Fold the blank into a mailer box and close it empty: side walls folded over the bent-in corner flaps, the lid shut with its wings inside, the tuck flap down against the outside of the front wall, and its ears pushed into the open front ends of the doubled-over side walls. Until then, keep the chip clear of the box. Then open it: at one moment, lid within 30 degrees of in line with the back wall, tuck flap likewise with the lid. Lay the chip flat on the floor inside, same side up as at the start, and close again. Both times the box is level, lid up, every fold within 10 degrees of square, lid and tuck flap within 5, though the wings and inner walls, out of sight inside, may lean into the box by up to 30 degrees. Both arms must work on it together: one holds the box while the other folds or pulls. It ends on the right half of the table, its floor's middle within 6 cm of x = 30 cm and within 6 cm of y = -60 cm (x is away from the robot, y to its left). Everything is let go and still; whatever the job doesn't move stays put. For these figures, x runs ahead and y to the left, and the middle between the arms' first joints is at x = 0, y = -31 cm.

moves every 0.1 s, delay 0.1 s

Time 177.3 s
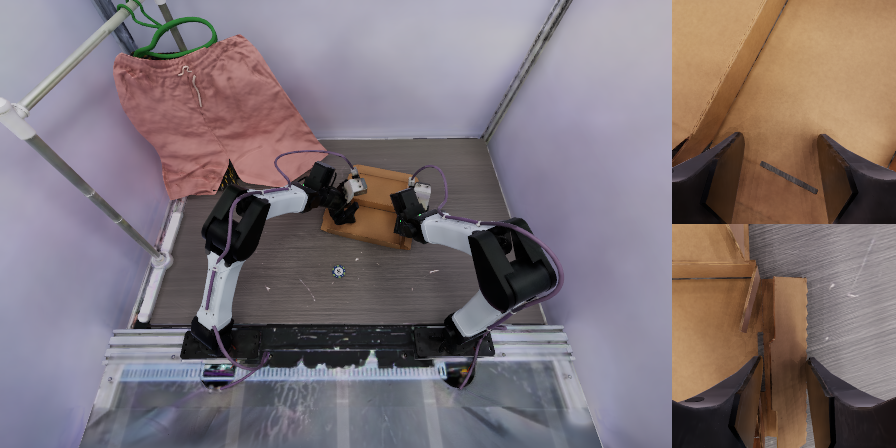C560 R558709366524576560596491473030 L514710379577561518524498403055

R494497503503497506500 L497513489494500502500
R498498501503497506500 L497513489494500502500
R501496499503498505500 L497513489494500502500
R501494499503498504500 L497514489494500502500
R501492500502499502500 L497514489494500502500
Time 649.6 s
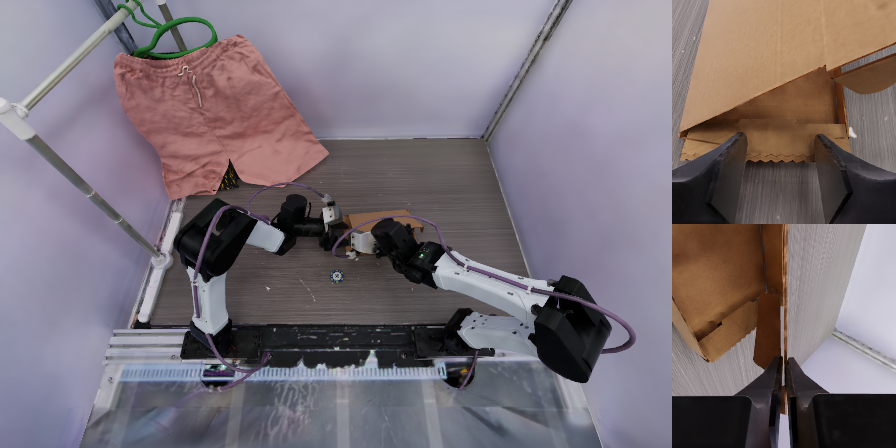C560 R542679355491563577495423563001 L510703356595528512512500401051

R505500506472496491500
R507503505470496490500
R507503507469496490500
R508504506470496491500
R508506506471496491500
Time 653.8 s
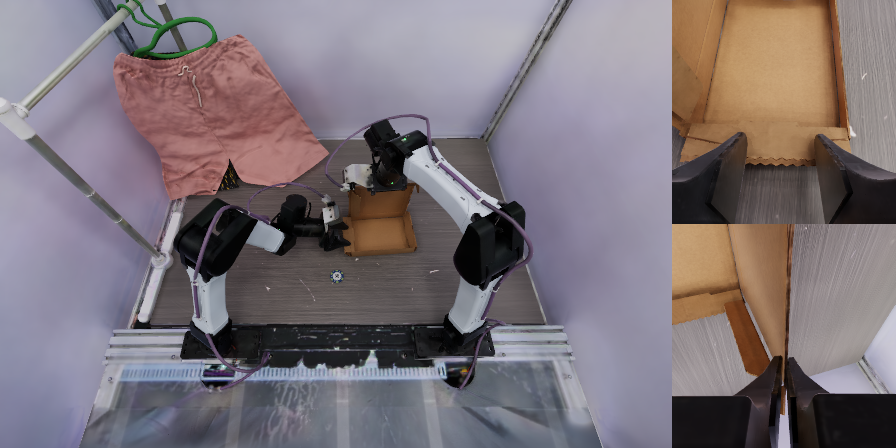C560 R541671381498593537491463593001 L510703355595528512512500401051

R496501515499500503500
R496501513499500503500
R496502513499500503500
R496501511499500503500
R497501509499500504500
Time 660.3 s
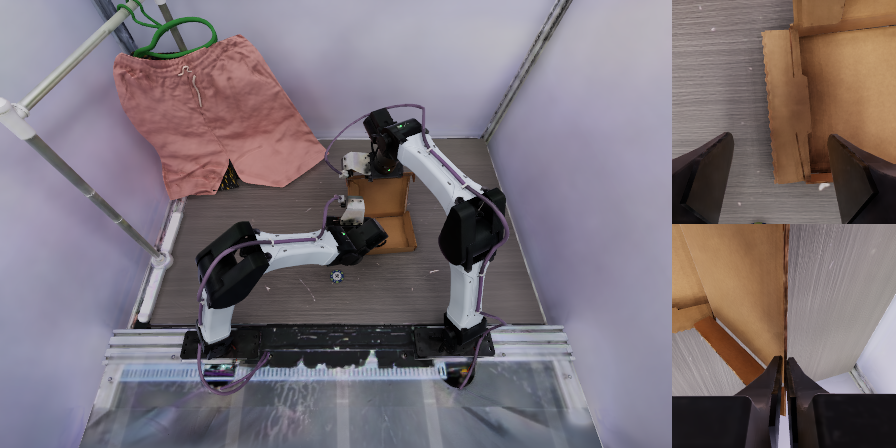C560 R540673390496593535492464593001 L509700354491565576600508505071

L511489511506495494500
L515488512507498493500
L516489514507499493500
L516490516507499492500
L516490516507499492500
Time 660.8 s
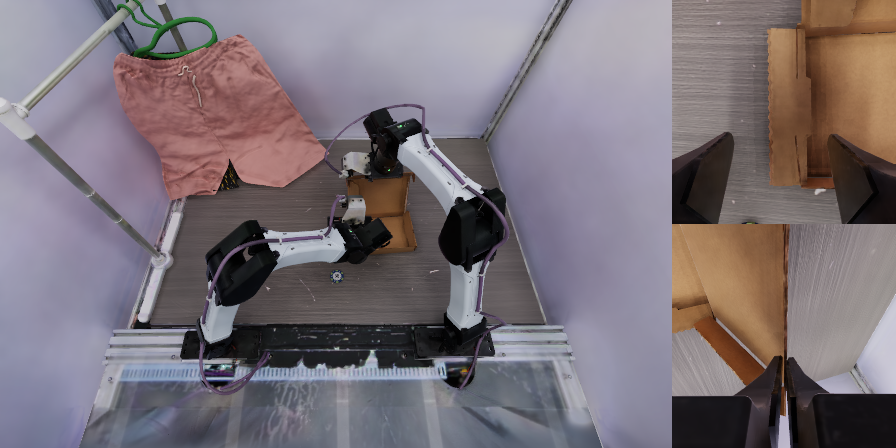C560 R540673390496593535492464593001 L508702354488565575599509507071

L517489515507499492500
L516488513507499493500
L515487513507499493500
L515486513507499493500
L516485513507499492500
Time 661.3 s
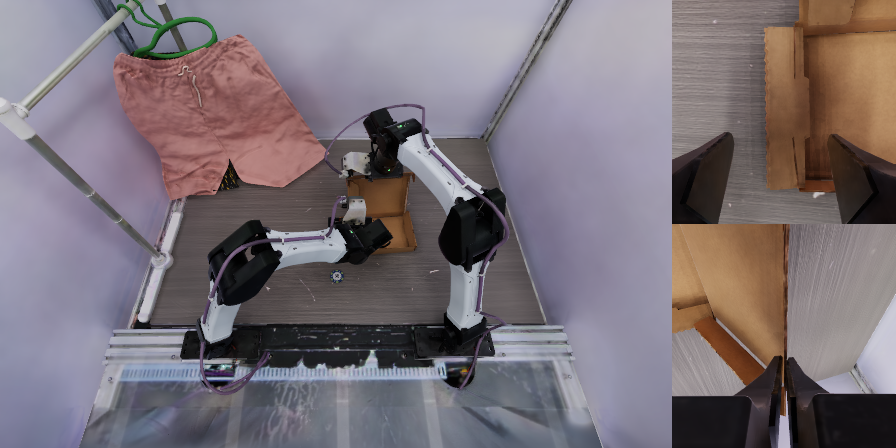C560 R540673390496593535492464593001 L508703354488565575599509507071

L516485513507499492500
L515485513507499493500
L513487511506499494500
L508491508504499496500
L504496504
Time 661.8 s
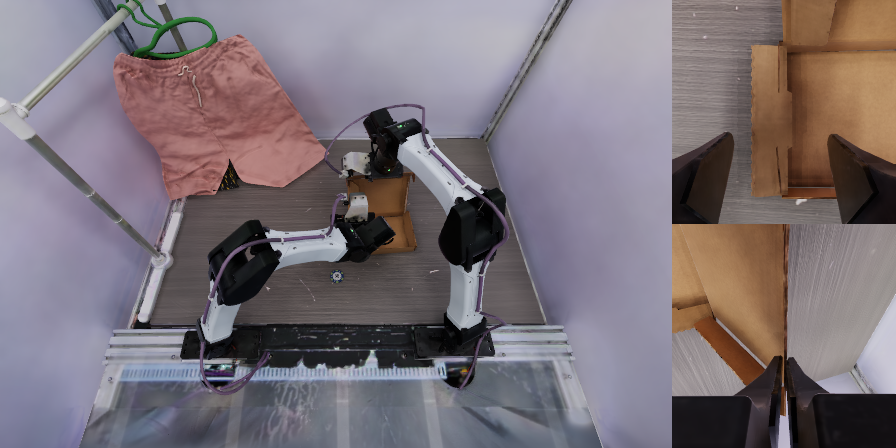C560 R540673390496593535492464593001 L512699357492562578600502509071

hold
hold
L499501499
L498501499
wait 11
L498504502
L498507505500501499500
L496511507
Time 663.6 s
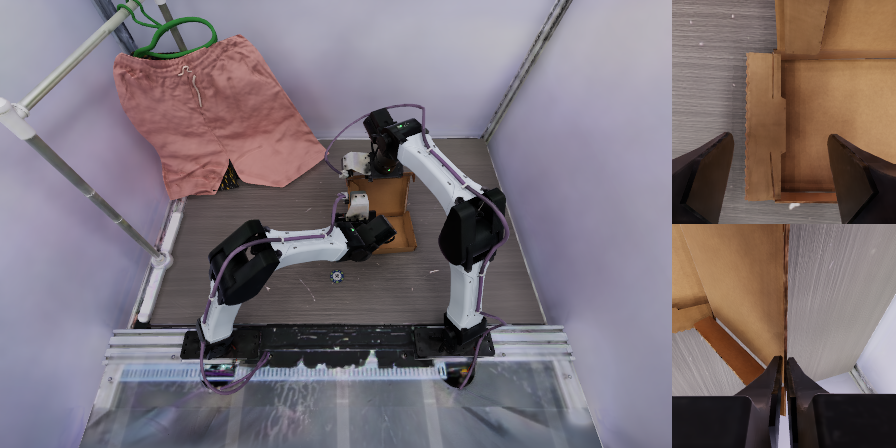C560 R540673390496593535492464593001 L512699358491561579600502509071

L496514507
L499517504
L503519501
L505522499
L505525497498501499500
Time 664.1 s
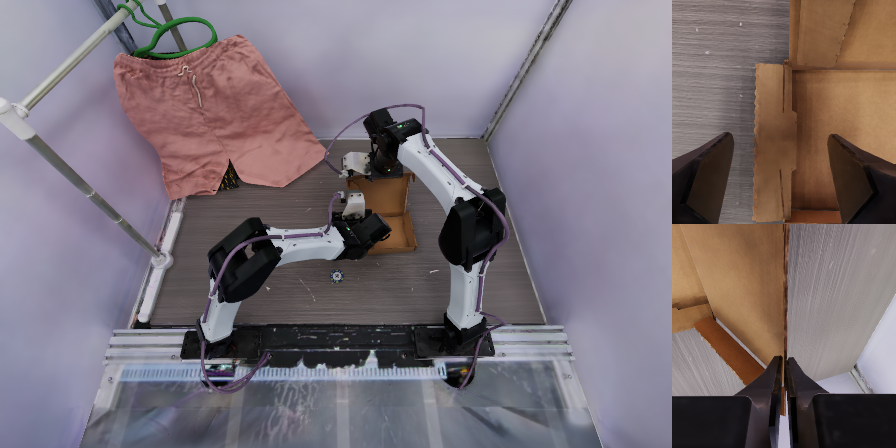C560 R540673390496593535492464593001 L510703361491560579600502510071

L504521497
L503515496498501500500
L506509497
L510506497
L513505497
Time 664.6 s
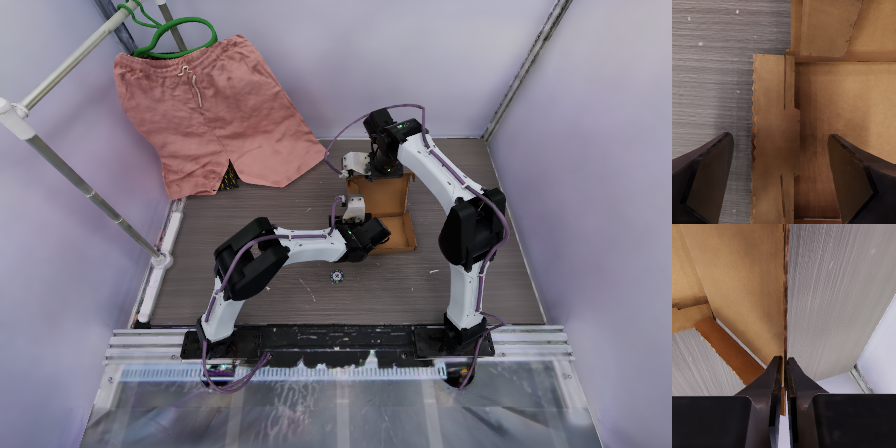C560 R540673390496593535492464593001 L509707360490561579599505510071

L517503498
L517500500
L517499499
L516500497
L516501496
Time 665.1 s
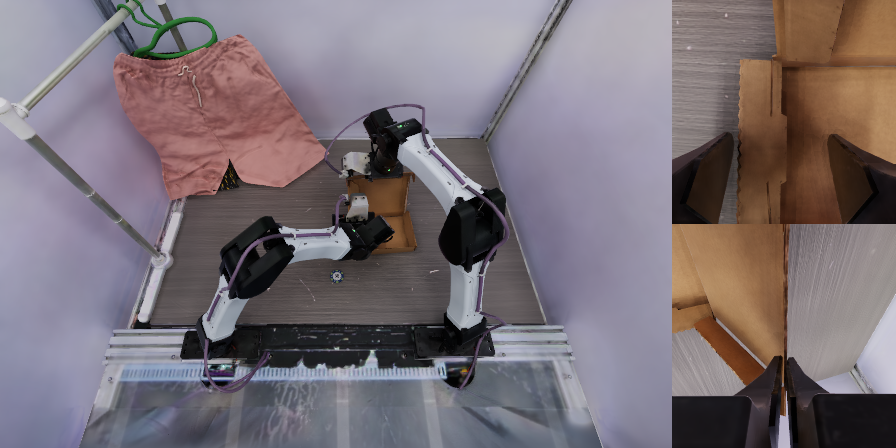C560 R540673390496593535492464593001 L512707362489561578599505510071

L516500495
L517500495
L515500494
L513500495
L510501494
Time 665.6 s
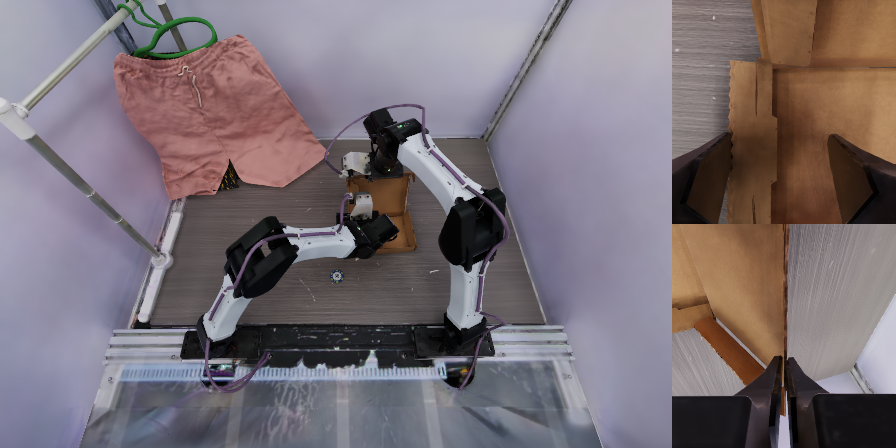C560 R540673390496593536492464593001 L515707362489561578599505510071

L509501495
L509501495
L510501495
L509501496
L506500497
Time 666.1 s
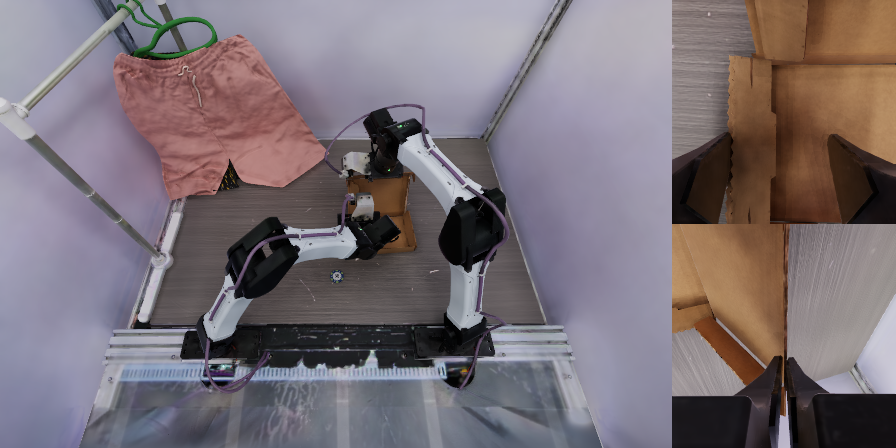C560 R540673390496593536492464593001 L516707361490562578599504509071

L502500499
hold
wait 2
L494497501
L488494500500501499500
L482493499500501499495
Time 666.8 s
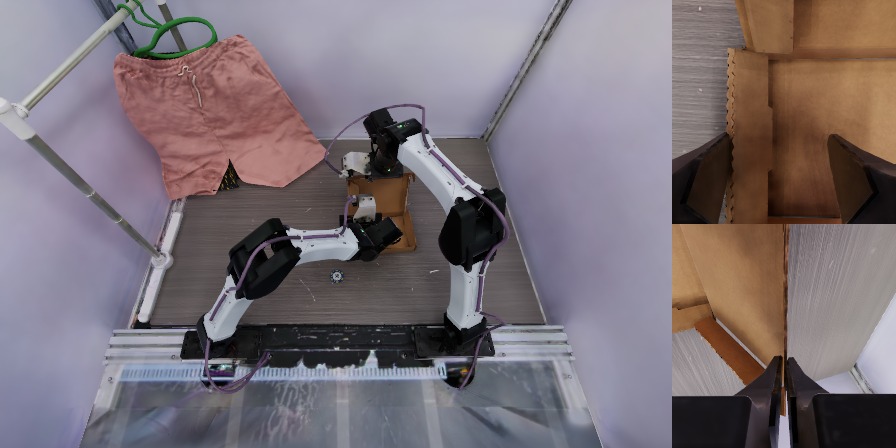C560 R540673390497593536492464593001 L517707361491562578600503509071

L478492498500500499495
L485486501501501498492
L492483504502500496492
L495486504502501497492
L495490503501501498492
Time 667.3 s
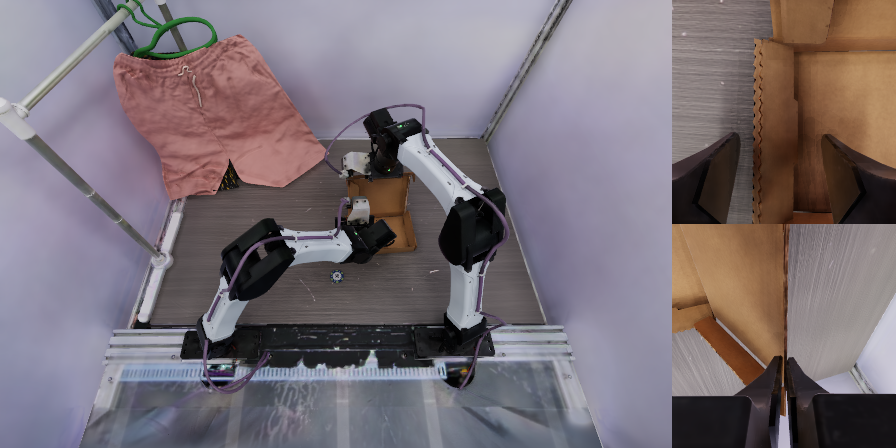C560 R540673390497593536492464593001 L513707359490562578599504509058

L495491502500501498492
L495490503500501498492
L495490503500501498492
L496491503501501498492
L499493502501500499492
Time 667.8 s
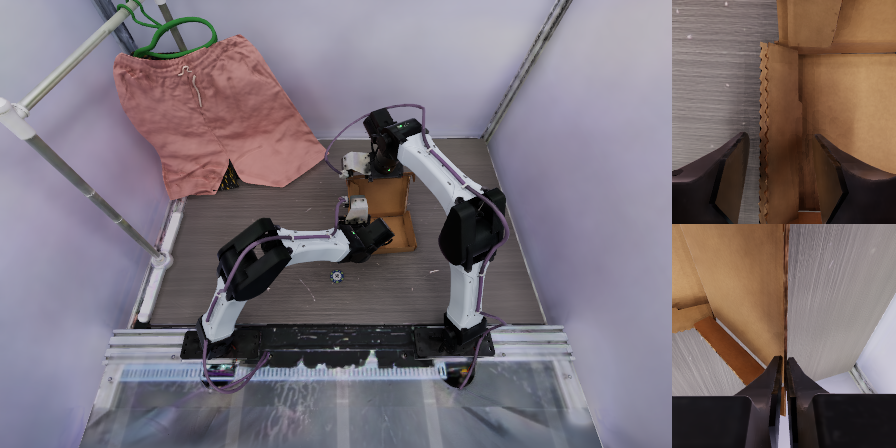C560 R540673390497593536492464593001 L511706360491562578600503509045

L501498500500501499492
L501502499500500500492
L501502499500500500492
L500502499500500501492
L500502499500500501492
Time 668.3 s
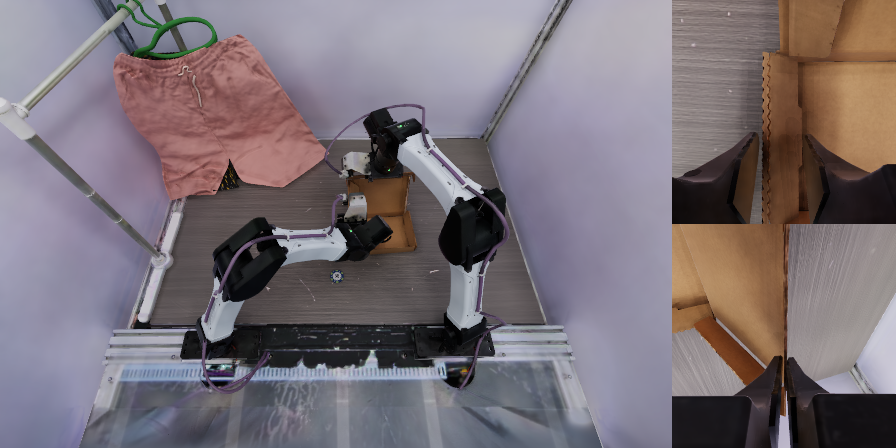C560 R540673390496593536492464593001 L511704360492561578600502509031

L500502499500500501493
L500502499
L500502499
L499502500
L499502500
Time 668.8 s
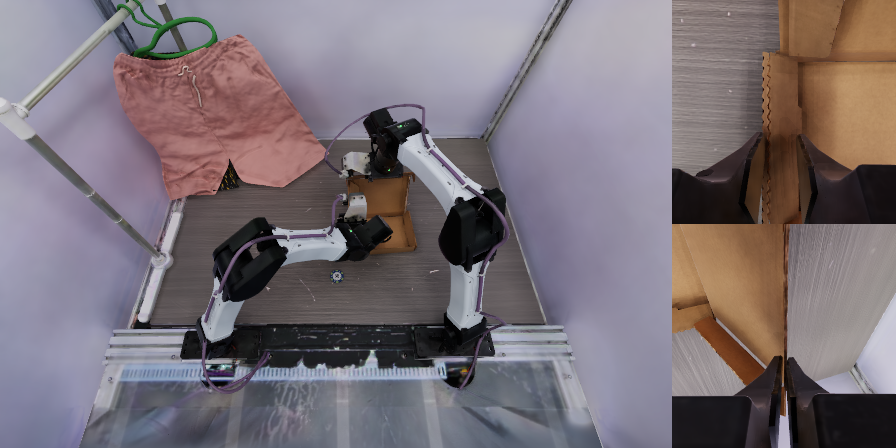C560 R540673390496593536492464593001 L511705360492562578600502509024

L499502501
L499502500
L499502500
hold
L499501501
L499503501
L500505501
L500507500
L500510500
L500511501
L500512501
L499512501
L499513500
L498511499
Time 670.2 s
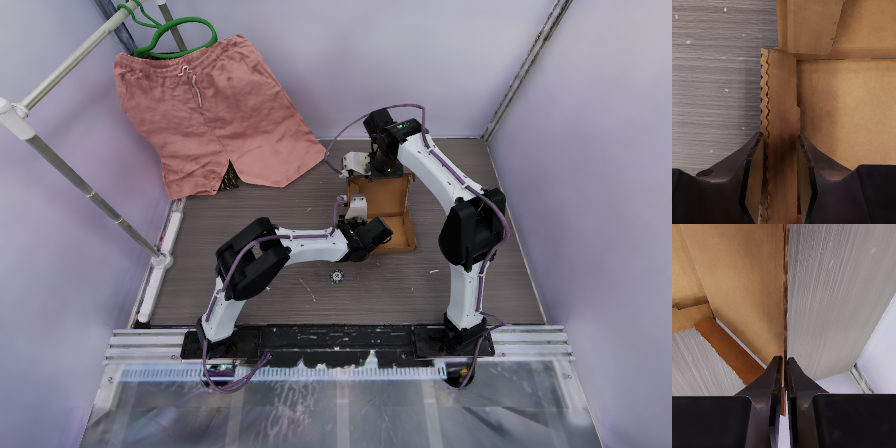C560 R540673390497593536492464593001 L512707360492562578600502509024

L498510499
L498507499
L498506500
L498506500
L498506500
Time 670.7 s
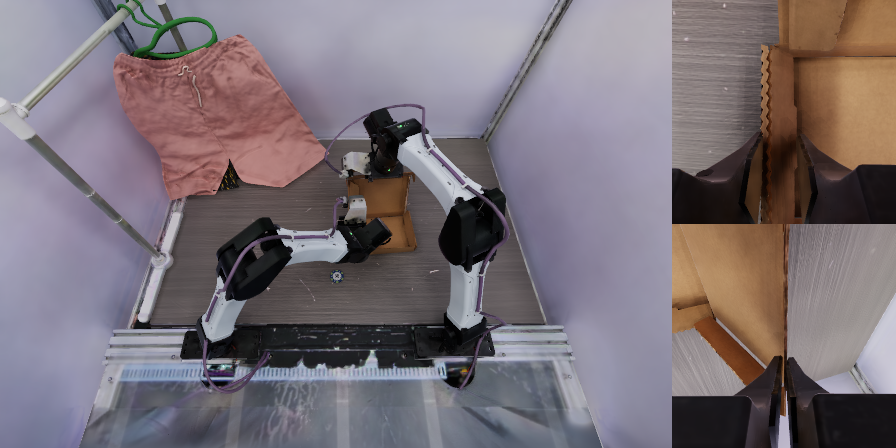C560 R540673390497593536492464593001 L511708360492562578600502509024

L499505499
L499504500
L499502500
hold
hold
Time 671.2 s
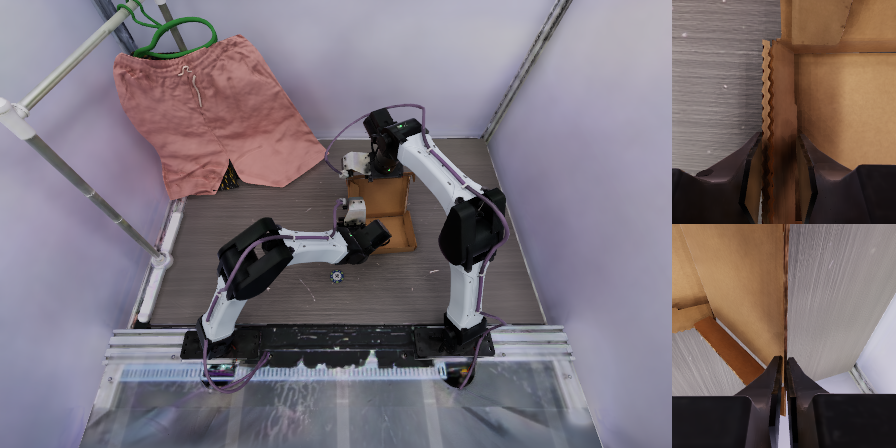C560 R540673390496593536492464593001 L511709360492562578600502509024

hold
L499500500500500500495
L497500500500500500495
L496500500500500500490
L496499500500500500491
L496499500500500500493
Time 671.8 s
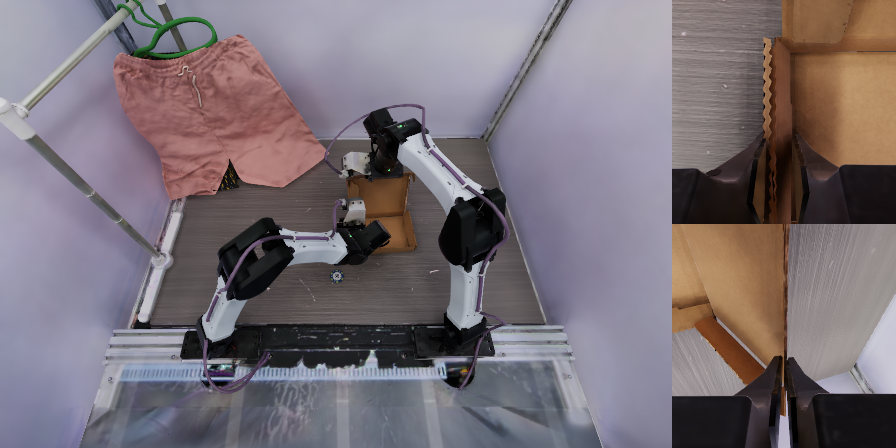C560 R540673390496593536492464593001 L511710360492561579600501509013

L496499499
L496499499
L496499498
L496498498498500501495
L496499498498500501495
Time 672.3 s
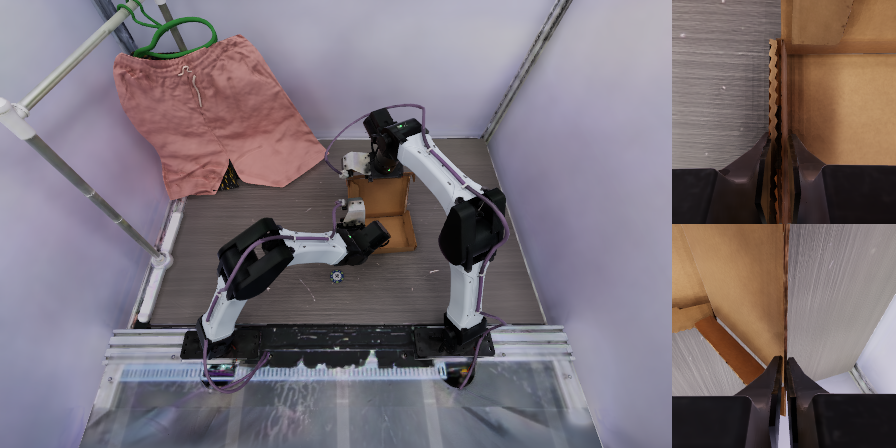C560 R540673390496593536492464593001 L511710360492560579600501509010

L496499498498500501495
L497499498498501501495
L498499498498501501495
L498499498498501501495
L498499498498500500505
L499499499
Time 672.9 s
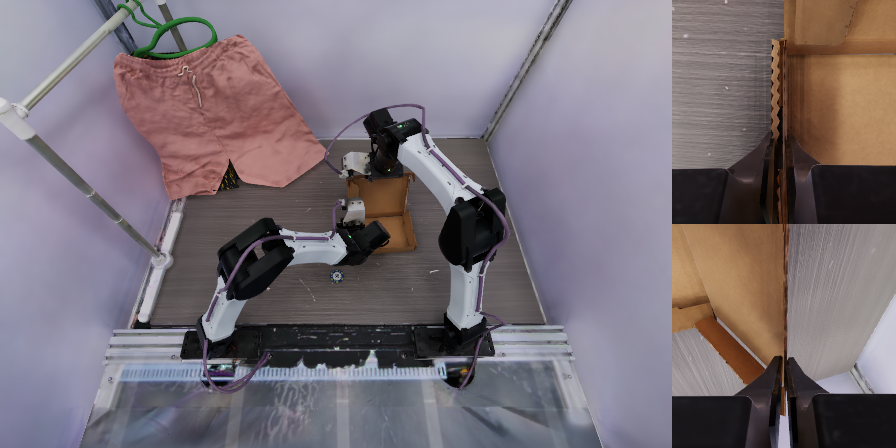C560 R540673390496593536492464593001 L511710360492561579600502509008

L499499499
hold
hold
hold
hold
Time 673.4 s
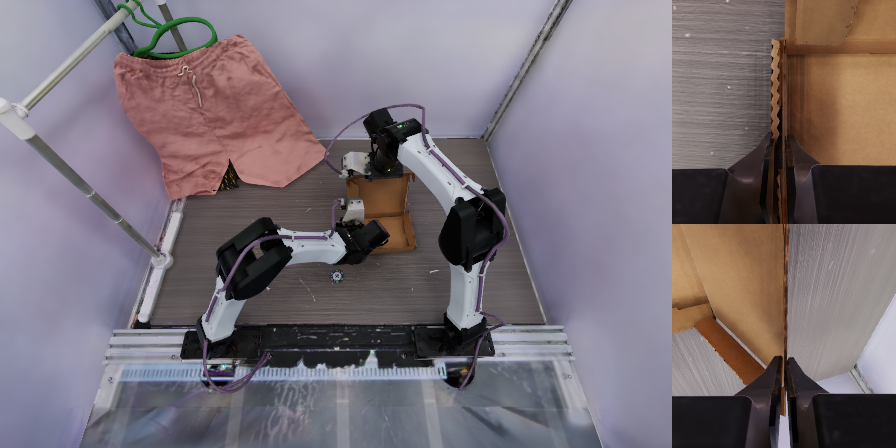C560 R540673390496593536493464593001 L510710360492562578600502509008

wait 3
R500500500499500500521
R500500500499500500521
R500500500499500500516
R500502500 L502499501
R501504499 L502499501
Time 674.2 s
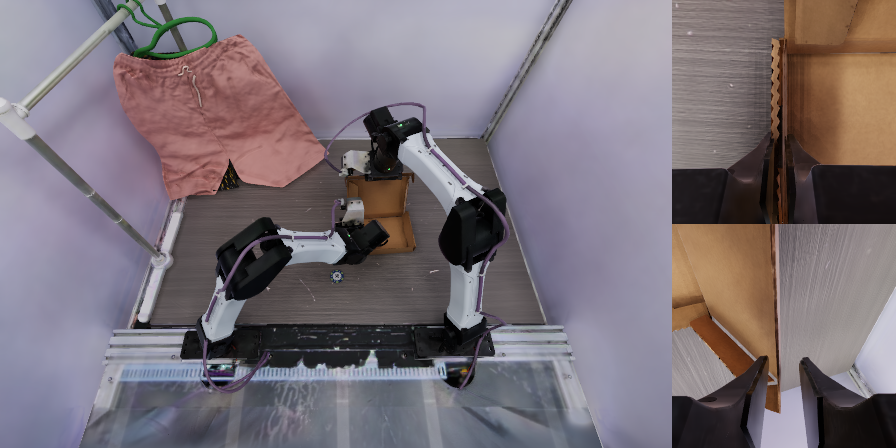C560 R540672391496593536493464593021 L510710360491562578600503509008

R501504499 L502499501
R501504500 L502499501
R502505498
R503505496498501499500
R502491492498502500508
R502476488499503500508
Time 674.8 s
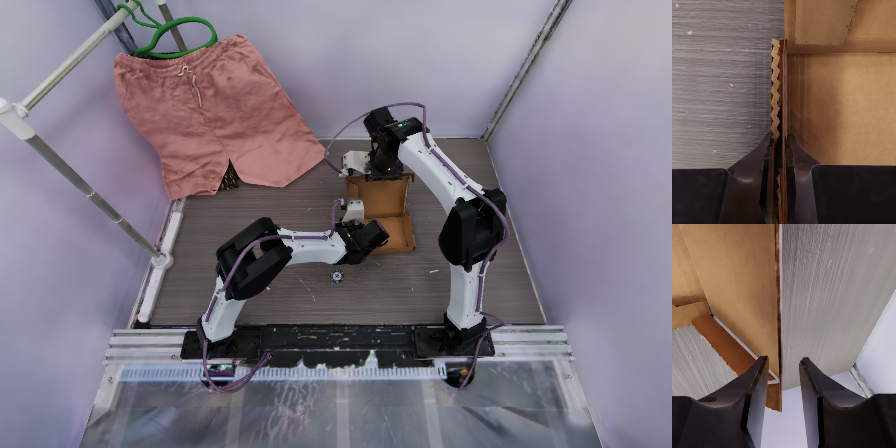C560 R540672390496594535493465593023 L510710360491562578600503509008

R503476489503509505506
R505482492507515509500
R509494487507519511500
R510499486508521511500
R511499489509522512500
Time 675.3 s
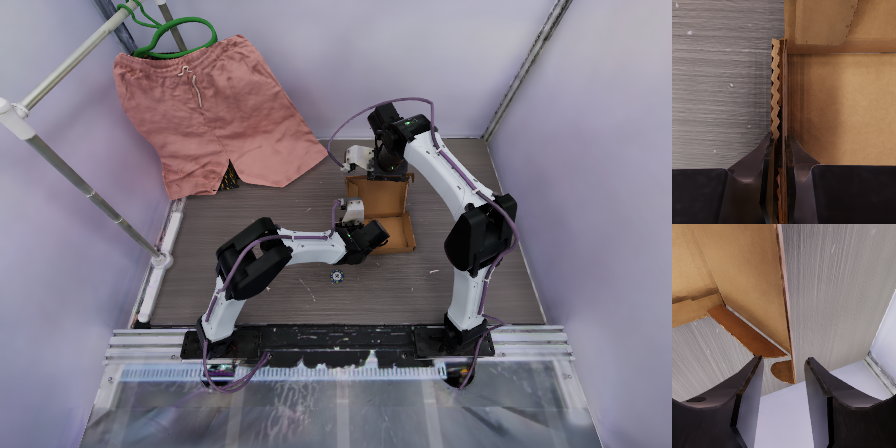C560 R542667385495592538507462592029 L510710360491562578600503509008

R512499492510523512500
R513499494510523512500
R514500494510523512500
R513500493510523512500
R514500493510523512500
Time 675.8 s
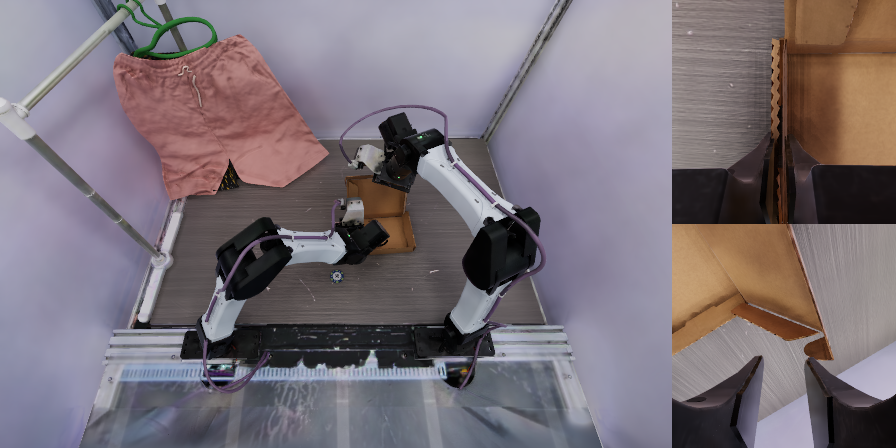C560 R547668379495589545534459584029 L510710360491562578600503509008

R512500494511523513500
R512499495511523513500
R509504497512522515507
R506509499512522517507
R505514498512521518505
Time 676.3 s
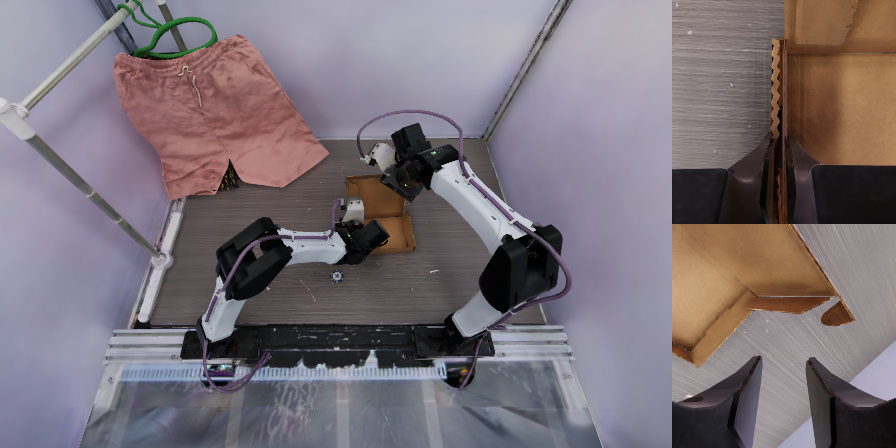C560 R551669374495584554558459570035 L510710360491562578600503509008

R504515499513521519500
R503514499513521519500
R502513500514521520500
R502512501514521520500
R503513501514521520500
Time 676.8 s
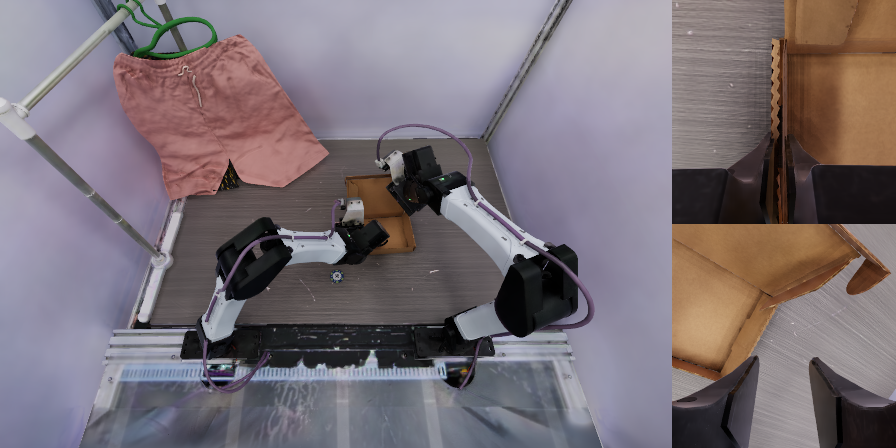C560 R554677369494578562580466550035 L510710360491562578600503509008

R504513500513521520500
R504513500514521519500
R504512501514521519500
R504511502515520520500
R502514507516519520500
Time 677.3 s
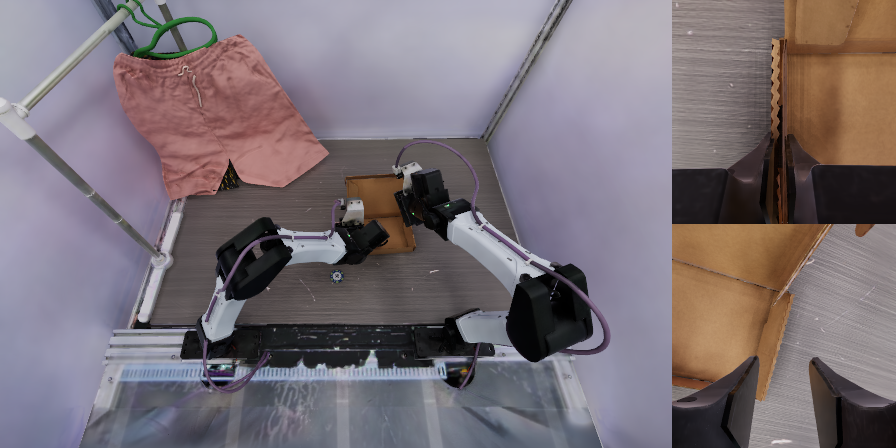C560 R555685365494572570594480529035 L510710360491562578600503509008

R502518511517518521500
R500511513514513516500
R501510511512511513500
R500506511511508510500
R501512506508507509500
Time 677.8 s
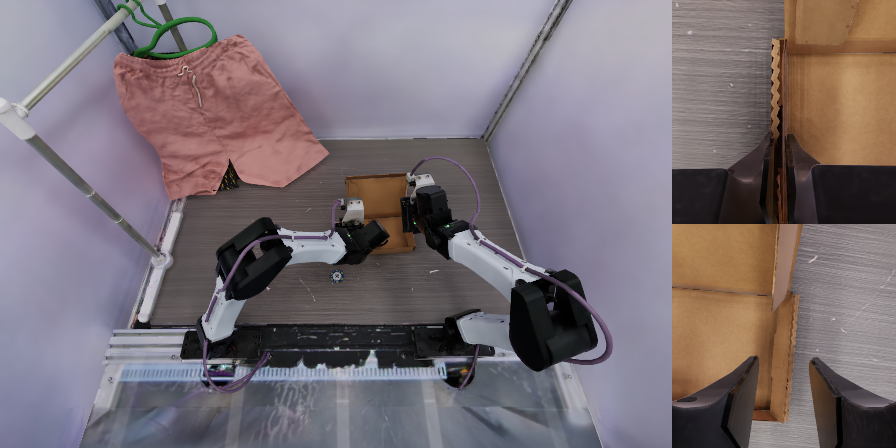C560 R555691366494563577599494513035 L510710360491562578600503509008

R504515503506507507500
R504513503505506506500
R503513503504505505500
R503511502503504504500
R504511500502503502500
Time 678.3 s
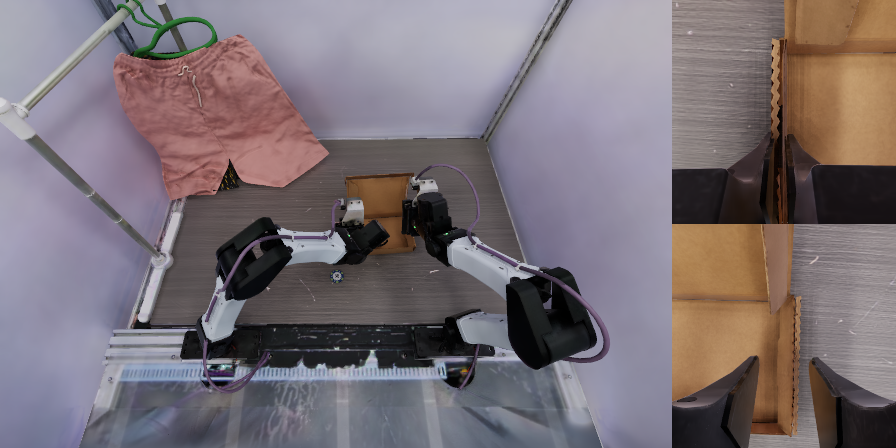C560 R556694365494561579600499508035 L510710360491562578600503509008

R504511497500502500500
R505513495499501499500
R505512495
R504512496
R504511496
R504511496
R504511496
R504511496
R504509497
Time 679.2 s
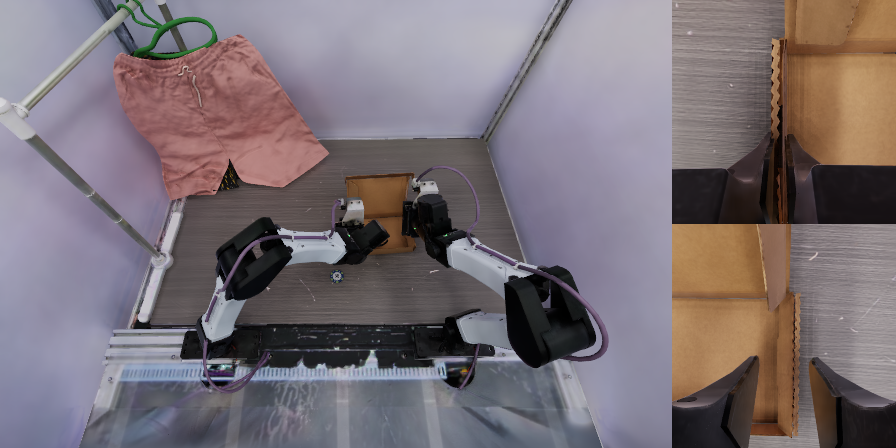C560 R556697364494562578600499508035 L510710360491562578600502509008

R503504501
R502499503
R500497504
R500498502
hold
